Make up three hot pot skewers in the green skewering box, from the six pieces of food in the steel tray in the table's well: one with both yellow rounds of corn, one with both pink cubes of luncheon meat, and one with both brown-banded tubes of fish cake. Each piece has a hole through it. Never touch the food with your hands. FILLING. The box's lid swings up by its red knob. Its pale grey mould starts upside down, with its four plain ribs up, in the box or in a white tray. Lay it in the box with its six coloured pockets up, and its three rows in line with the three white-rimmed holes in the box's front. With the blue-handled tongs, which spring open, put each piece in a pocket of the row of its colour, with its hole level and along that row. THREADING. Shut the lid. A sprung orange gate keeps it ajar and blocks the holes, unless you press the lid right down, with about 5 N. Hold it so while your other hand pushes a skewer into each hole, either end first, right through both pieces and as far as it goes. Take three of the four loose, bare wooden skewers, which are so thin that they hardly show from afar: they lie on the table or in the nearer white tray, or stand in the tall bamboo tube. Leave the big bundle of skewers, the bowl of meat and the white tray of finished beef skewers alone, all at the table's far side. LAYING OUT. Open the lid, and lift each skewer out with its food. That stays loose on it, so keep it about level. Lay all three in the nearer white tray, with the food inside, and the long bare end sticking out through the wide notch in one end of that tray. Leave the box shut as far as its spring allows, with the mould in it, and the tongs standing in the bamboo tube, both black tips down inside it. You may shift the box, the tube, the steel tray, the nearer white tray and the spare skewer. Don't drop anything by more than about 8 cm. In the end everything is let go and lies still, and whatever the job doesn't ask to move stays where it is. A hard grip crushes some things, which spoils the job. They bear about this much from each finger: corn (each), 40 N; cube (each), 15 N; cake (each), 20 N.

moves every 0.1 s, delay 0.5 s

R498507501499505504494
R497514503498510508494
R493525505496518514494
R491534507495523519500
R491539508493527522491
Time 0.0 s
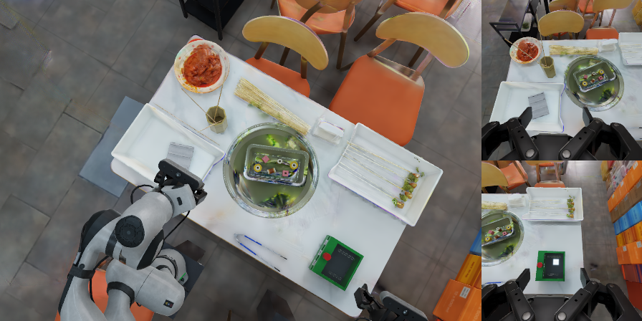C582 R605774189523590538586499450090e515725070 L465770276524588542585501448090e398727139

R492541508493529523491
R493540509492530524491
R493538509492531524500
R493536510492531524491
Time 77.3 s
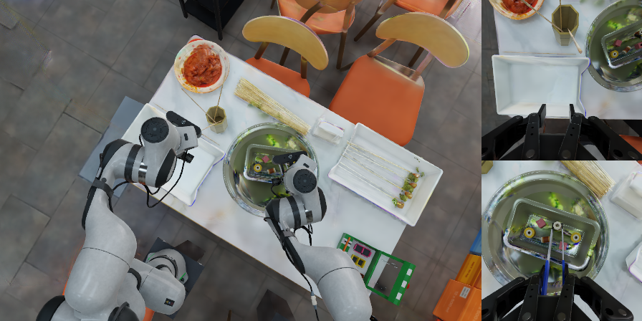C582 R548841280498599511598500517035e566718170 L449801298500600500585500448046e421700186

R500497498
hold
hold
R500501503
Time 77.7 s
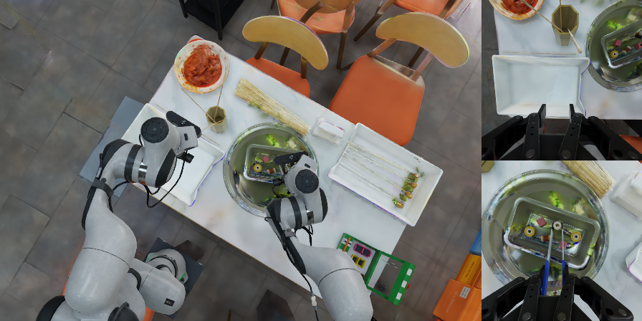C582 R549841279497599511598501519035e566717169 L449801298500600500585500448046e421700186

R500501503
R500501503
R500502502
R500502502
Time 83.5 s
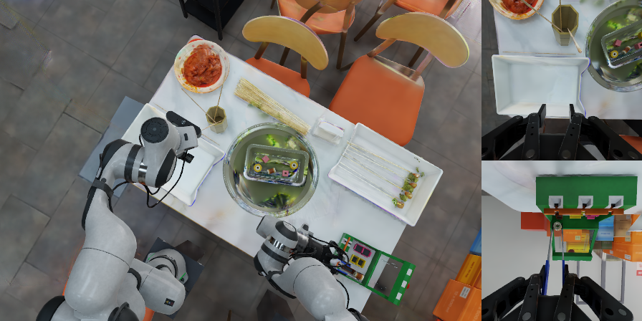C582 R600829196587513453547502588035e557718172 L449801298500600500585500448046e421700186

hold
hold
hold
hold
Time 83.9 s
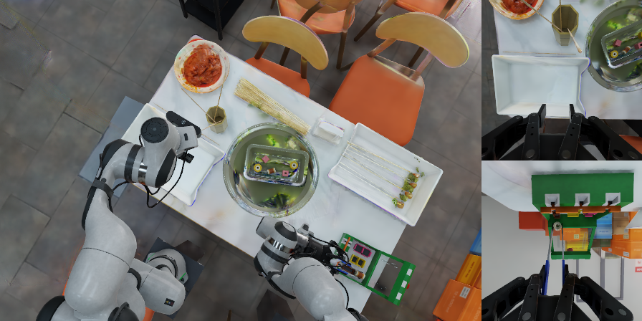C582 R600828196588512455546500589035e557718172 L449801298500600500585500448046e421700186

R501504500
R502507499
R502509499499500500500
R502509499
R501511499
R500514500
R499516500
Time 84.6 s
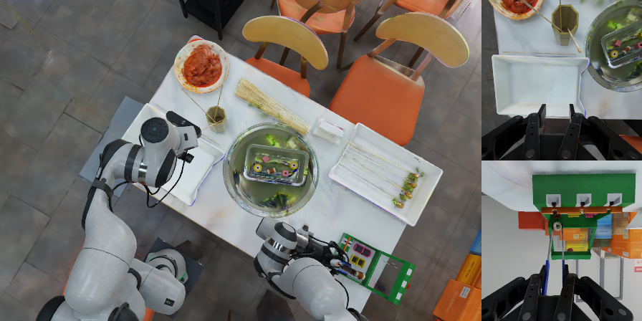C582 R600829196588512455545500589035e557718172 L449801298500600500585500448046e421700186

R499516501
R499513502
R499510502
R498507503
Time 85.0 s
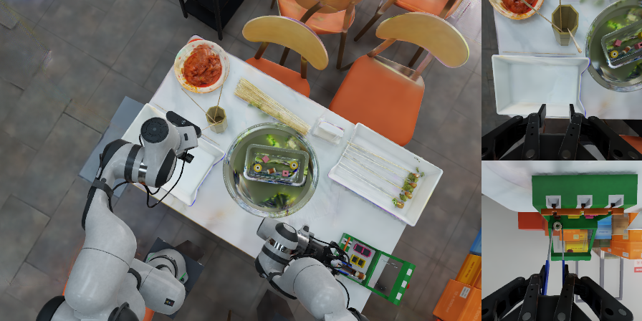C582 R601830195589512455545500589035e558718173 L449801298500600500585500448046e421700186

R498506504
R498506504
R498506504
R498505503
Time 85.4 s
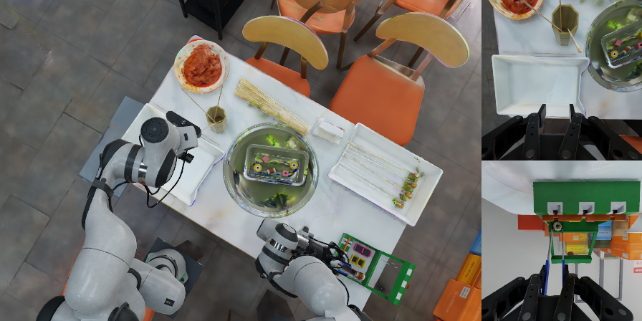C582 R601832195589512455545500589035e558720174 L449801298500600500585500448046e421700186

R499504502
R500502501
hold
hold
R500498500
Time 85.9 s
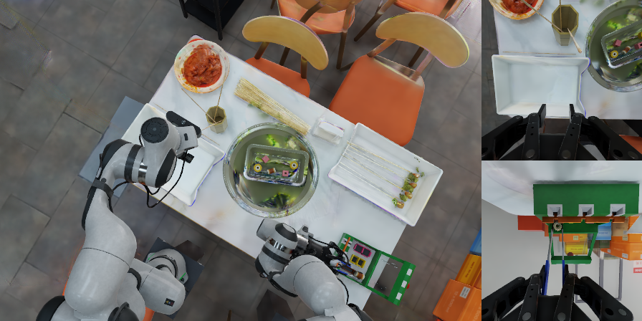C582 R601833195589512455545500589035e558720175 L449801298500600500585500448046e421700186

R499498500
R499498500
R499498499
hold
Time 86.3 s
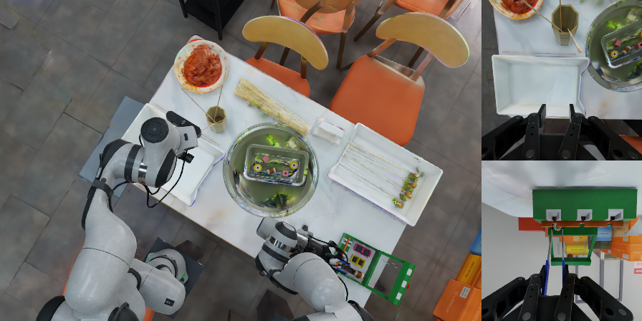C582 R601835196588512455545501589035e558721176 L449801298500600500585500448046e421700186

hold
hold
hold
hold
R500500499500500500505
R500500499500500500505
R500500499500500500505
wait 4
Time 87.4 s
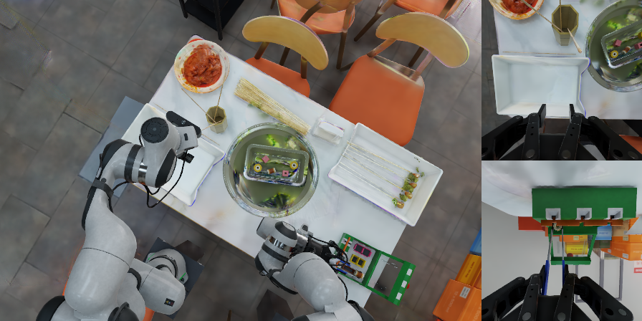C582 R601834196589511455545500589040e558722176 L449801298500600500585500448046e421700186

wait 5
R500490499
R500481500
R498467502501500502506
R497455504501500503506
R488448515503500509505
R481445526505500515500
R473448538508500521500
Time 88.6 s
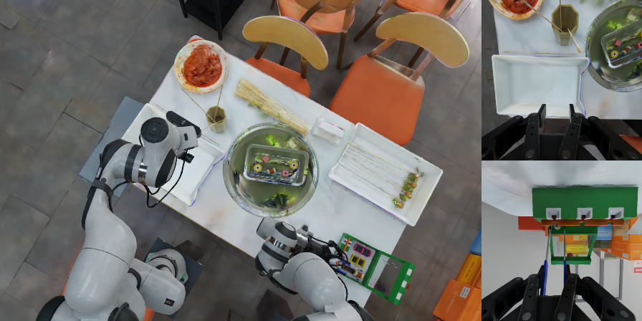C582 R601834196589511455545500589040e558721175 L449801298500600500585500448046e421700186

R468453548510499525500
R465462557511499528500
R463472562511499529500
R462485565511499530500
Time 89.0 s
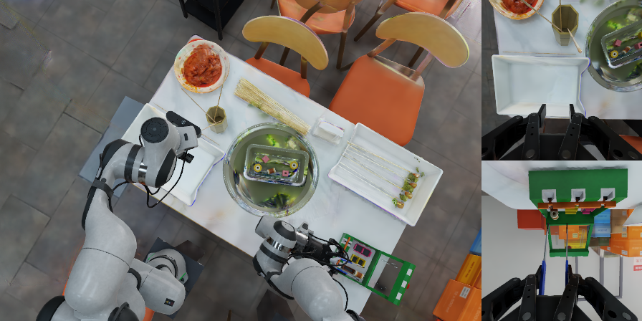C582 R599824199589513455545499589046e555716169 L449801298500600500585500448046e421700186

R461496568511499530500
R460504569511499531500
R459507571511498531500
R458509573511498531500
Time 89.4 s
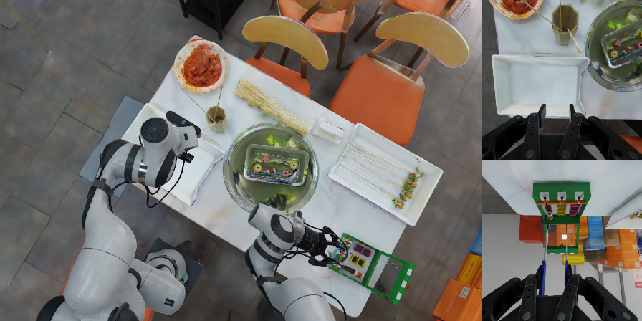C582 R589811212584536459544499590046e550707156 L449801298500600500585500448046e421700186

R457510574511498531500
R457512575510498531500
R457513576510498530500
R458518576511498530500
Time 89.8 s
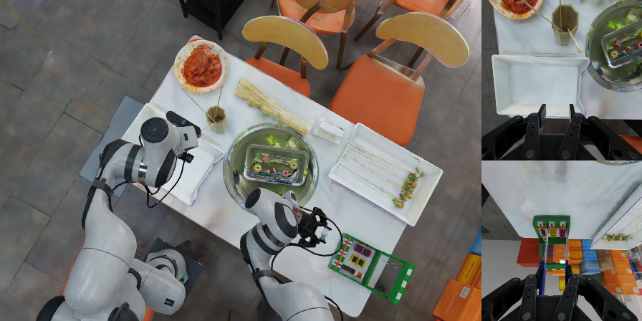C582 R576809230570563467543499590046e549705152 L449801298500600500585500448046e421700186

R459523575511497529500
R461532572511497528500
R463538569510497527500
R466542564509497525500
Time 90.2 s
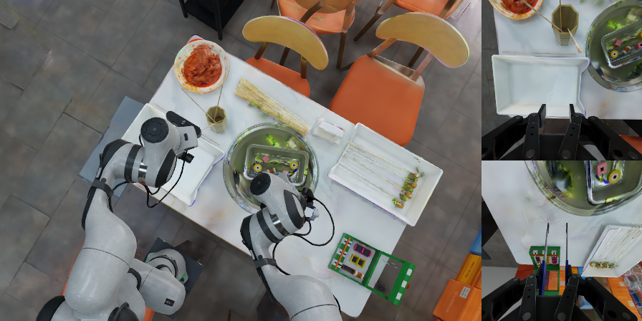C582 R563812249550584477542499591046e552707156 L449801298500600500585500448046e421700186

R469543560508497524500
R476541549507498519500
R483539540506498515500
R490533529504498511500
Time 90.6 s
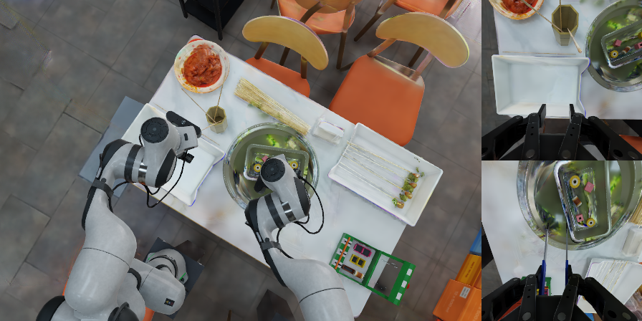C582 R550819267527596489541499591046e556712164 L449801298500600500585500448046e421700186

R495528522503498508500
R499521517502498505500
R502517515502498503500
R504509514502498502500
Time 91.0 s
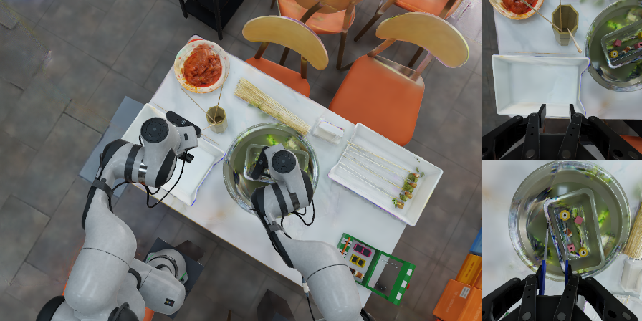C582 R541833280508600496540500592046e561720174 L449801298500600500585500448046e421700186

R505503514503498501500
R505499514503498501500
R505498514503498501500
R506498513503498501500
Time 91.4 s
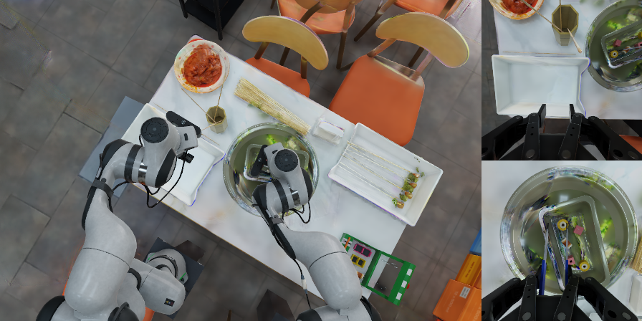C582 R538843283501600497540502592046e563726179 L449801298500600500585500448046e421700186

R506498513502498501500
R505498511
R503500508
R501501505
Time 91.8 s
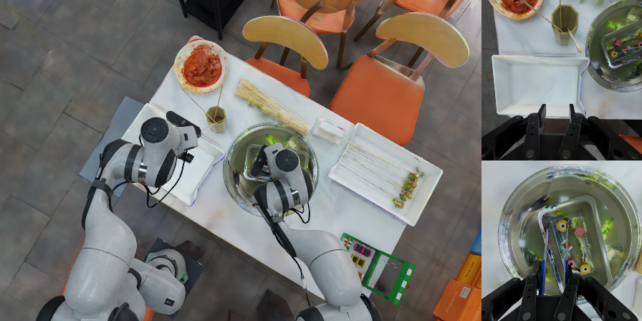C582 R538845284500600497540502591046e564727180 L449801298500600500585500448046e421700186

R499501501
R499501500
hold
R499499498
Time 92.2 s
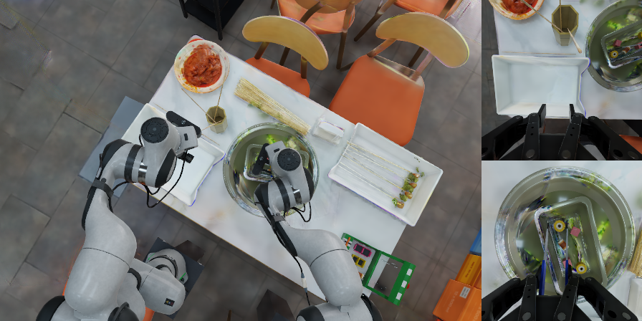C582 R540845286500600499539501592046e564727180 L449801298500600500585500448046e421700186

R499498498
R499498498
R499499498
R499499498
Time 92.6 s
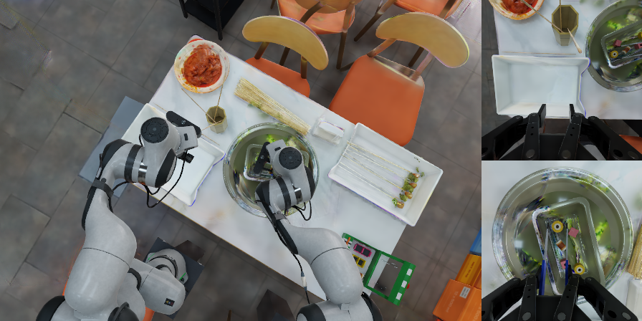C582 R540845287499600499539501592046e564728181 L449801298500600500585500448046e421700186

R500499498
R500499498
R501499498
R501499498
R500499498
R500499498
R500499498
R500498499
R501503499
R501507499500500499500
R501510499
R501512499
R501514499
R501515501
R501517502
R500517504
R500515505
R500512505
R500510505
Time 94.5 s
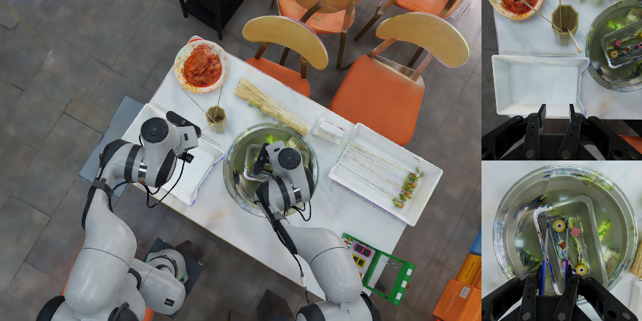C582 R539847286500600498538502592046e564728181 L449801298500600500585500448046e421700186

R500508506
R500507506
R500507506
R501507505
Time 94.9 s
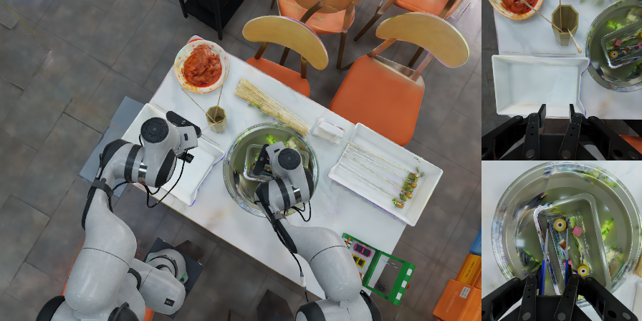C582 R540849285500600497538503592046e564729182 L449801298500600500585500448046e421700186

R502506503
R501504502
hold
hold
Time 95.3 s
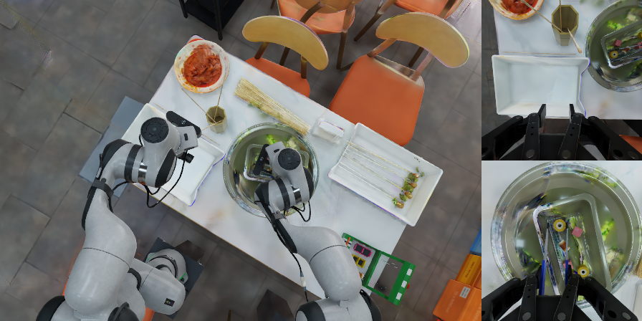C582 R539850286499600498538502592046e564729182 L449801298500600500585500448046e421700186

R500498501
R500498500
R501498500
R501498500
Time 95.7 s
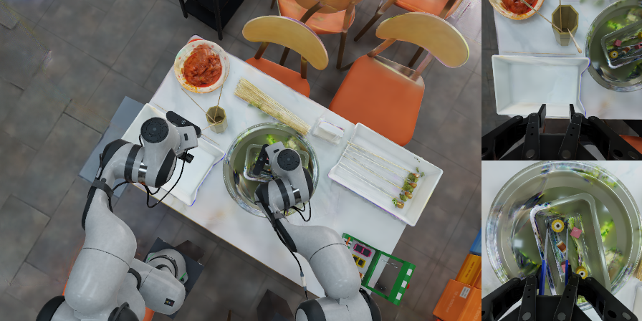C582 R539852286500600499538501593046e564730183 L449801298500600500585500448046e421700186

R501498500
R501498500
R501498500
hold
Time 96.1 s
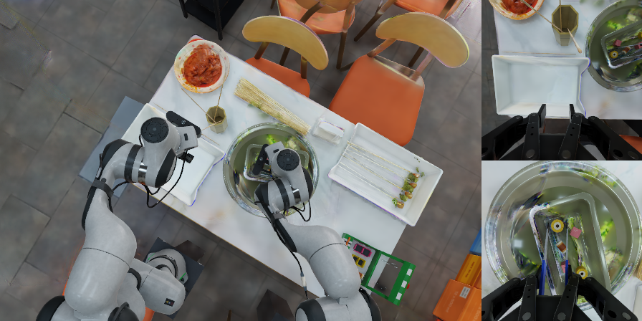C582 R539852287500600499538501592046e564730183 L449801298500600500585500448046e421700186

hold
hold
hold
hold
hold
hold
R500499499500500499493
R500499499500500499493
R500499499500500500493
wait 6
